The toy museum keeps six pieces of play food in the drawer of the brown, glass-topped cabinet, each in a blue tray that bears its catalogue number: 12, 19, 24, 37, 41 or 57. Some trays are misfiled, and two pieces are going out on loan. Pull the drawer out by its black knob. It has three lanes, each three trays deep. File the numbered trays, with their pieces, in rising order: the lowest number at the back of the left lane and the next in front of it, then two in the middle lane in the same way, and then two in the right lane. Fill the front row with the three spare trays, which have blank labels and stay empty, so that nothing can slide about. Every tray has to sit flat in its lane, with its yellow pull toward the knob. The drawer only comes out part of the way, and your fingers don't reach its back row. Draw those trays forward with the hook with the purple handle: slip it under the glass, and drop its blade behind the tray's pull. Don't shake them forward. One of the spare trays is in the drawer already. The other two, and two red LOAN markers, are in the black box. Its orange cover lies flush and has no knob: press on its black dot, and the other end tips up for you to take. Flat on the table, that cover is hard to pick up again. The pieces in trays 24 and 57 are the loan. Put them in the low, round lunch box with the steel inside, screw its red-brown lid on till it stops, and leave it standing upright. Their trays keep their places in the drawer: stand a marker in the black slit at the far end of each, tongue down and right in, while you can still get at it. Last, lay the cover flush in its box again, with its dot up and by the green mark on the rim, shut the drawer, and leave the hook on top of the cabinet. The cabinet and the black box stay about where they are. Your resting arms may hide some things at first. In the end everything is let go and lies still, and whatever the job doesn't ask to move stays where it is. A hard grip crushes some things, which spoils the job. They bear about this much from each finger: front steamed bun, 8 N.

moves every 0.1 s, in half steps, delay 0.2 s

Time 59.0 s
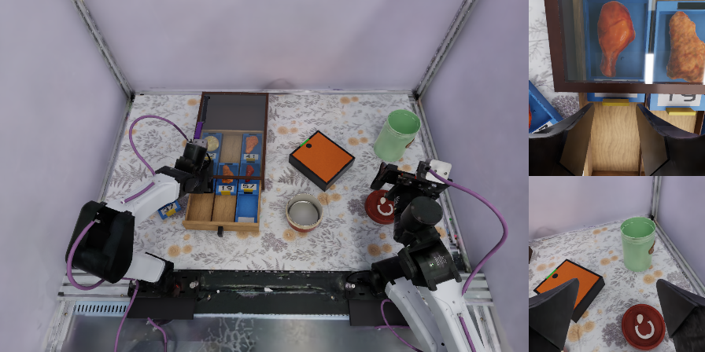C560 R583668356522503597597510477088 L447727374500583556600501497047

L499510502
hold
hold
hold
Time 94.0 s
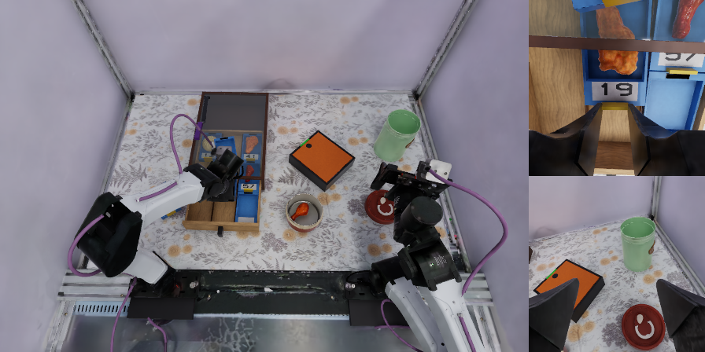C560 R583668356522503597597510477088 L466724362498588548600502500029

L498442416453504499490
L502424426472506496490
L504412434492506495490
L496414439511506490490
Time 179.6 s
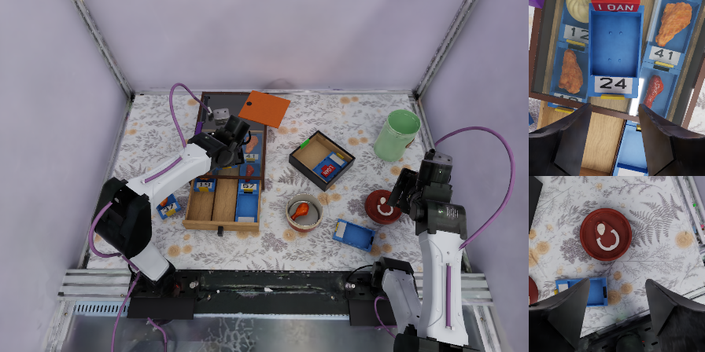C560 R595695344529575559590500457064 L468707387487576564598501519053

R524448515520488491500
R524446518521490489500
R526448519520492487500
R530448516520496487500
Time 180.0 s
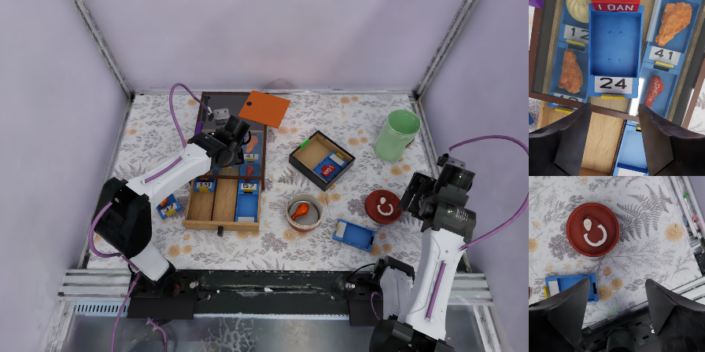C560 R600695341527578557590501456064 L468707387487576564598501519053

R530448516518496486500
R533448516518498486500
R532448518518496486500
R529448518520496484500
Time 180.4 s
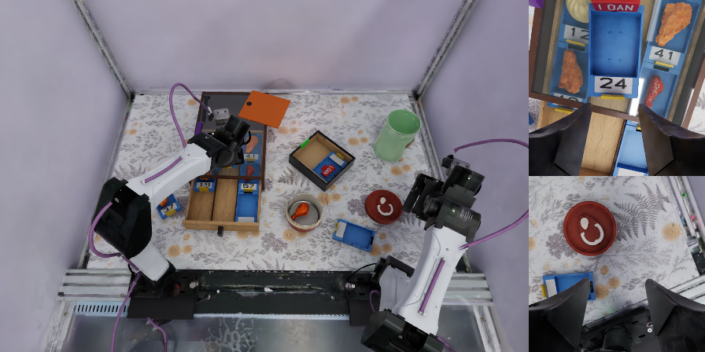C560 R602695340526578556590502456064 L468707387487576564598501519053

R523448519520496484500
R518448521522496483500
R517448522522496483500
R517448522522498483500
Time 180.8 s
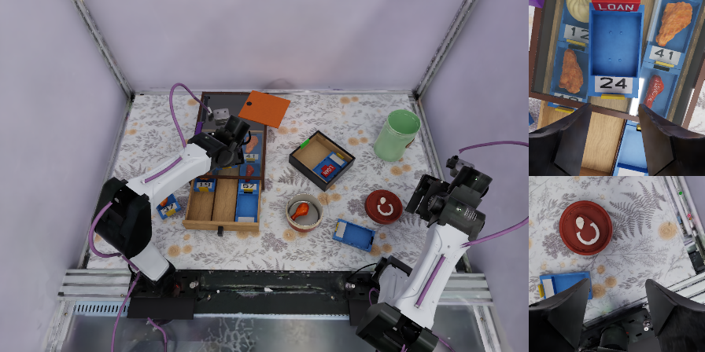C560 R603695339525579556590502456064 L468707387487576564598501519053

R518448521521498482500
R518452521520498484500
R517464518515500488500
R510478514510500492500
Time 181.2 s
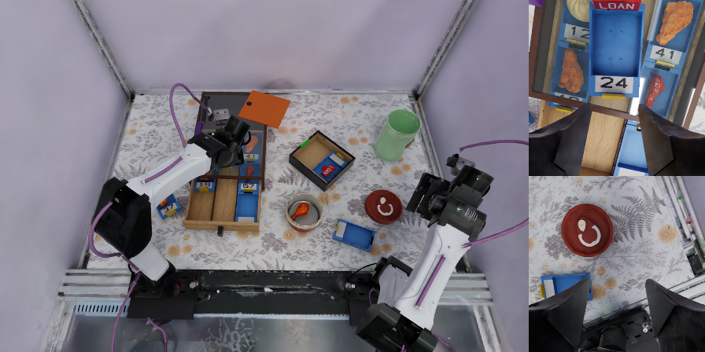C560 R604693340526577558590502457064 L468707387487576564598502519053

R507492507505500496500
R503498502
hold
R498504499
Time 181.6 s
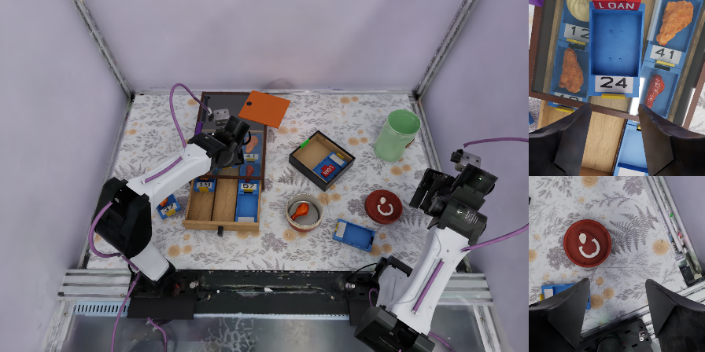C560 R605689342529572563591500458064 L468707387487576564598502519053

R498504499
R498504499
R499504497
R498504499
R498504499
R498504499
R499504497
R499504497
R499504497
R498504499
R498504499
R498504499
R499504497
R498504499 L498512503500502500500
R498504499 L494520506500504500500
R498504499 L496522507
R499504497 L500516514504504498500
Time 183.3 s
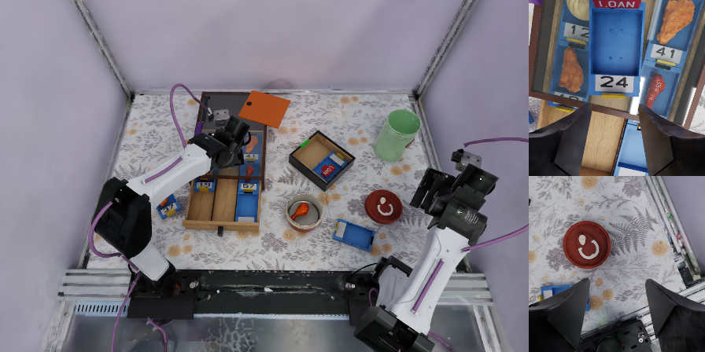C560 R606689342530571563591500458064 L467708386486577563598502518053

R499504497 L504510519508504495500
R498504499 L507510519508502495500
R498504499 L505512518507502497500
R498504499 L505504518507502497500
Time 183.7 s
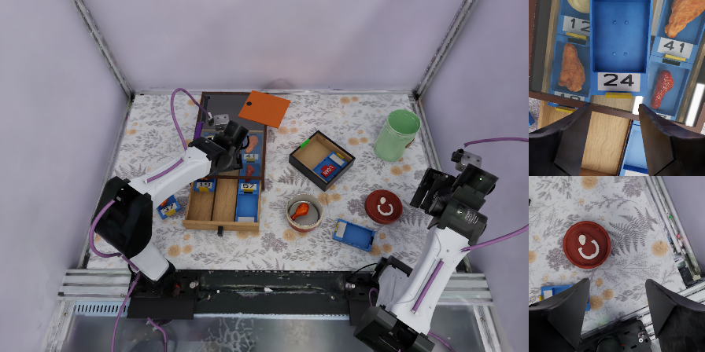C560 R606689342530571563591500458064 L466712385487578562599503517053

L505508518507502497500
L504512517505500496500
L505510515
L504504517
